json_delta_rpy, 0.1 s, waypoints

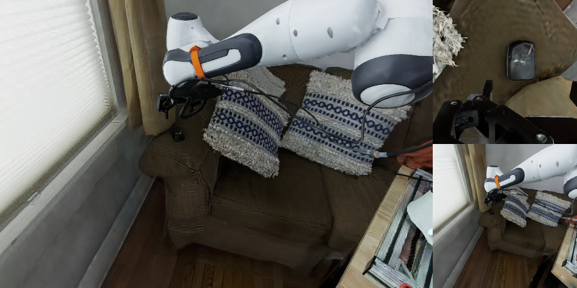R 768 283 516, 23 -7 -97, 28 96 0, 84. Camera 166 685 932, 56 -57 -60, -68 -73 6

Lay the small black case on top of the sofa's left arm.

{"arm": {"position": {"x": -8.7, "y": -3.6, "z": 3.7}, "rotation": {"roll": -0.4, "pitch": 0.5, "yaw": 1.0}}}
